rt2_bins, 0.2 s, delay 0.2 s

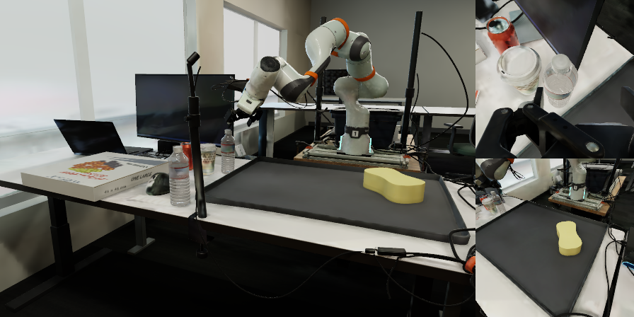R 549 -418 217, -45 -56 -69, -78 63 0, 88. Camera 1816 165 409, -88 -41 -23, -42 91 0

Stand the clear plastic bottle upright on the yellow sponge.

0 128 128 128 127 128 127 0
